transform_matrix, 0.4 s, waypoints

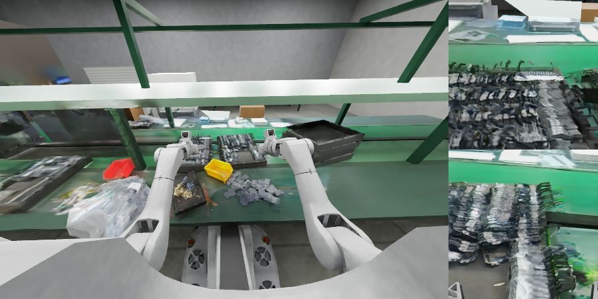R 480 -217 118, 85 6 -52, 9 -99 4, 103. L 514 206 121, 90 -3 -44, -3 -100 2, 119. Base. Camera -234 24 570, 84 -1 -54, -3 -100 -2
right matrix: 0.514 0.094 0.852 0.480 0.083 -0.995 0.060 -0.217 0.854 0.040 -0.519 0.118; gripper: 0.103
left matrix: 0.440 -0.030 0.897 0.514 0.002 -0.999 -0.034 0.206 0.898 0.017 -0.440 0.121; gripper: 0.119
base: 0.000 0.000 0.000

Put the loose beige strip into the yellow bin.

right matrix: 0.589 0.230 0.775 0.437 0.187 -0.971 0.146 -0.187 0.786 0.059 -0.615 0.112; gripper: 0.090
left matrix: 0.441 -0.030 0.897 0.514 0.002 -0.999 -0.034 0.206 0.898 0.017 -0.440 0.121
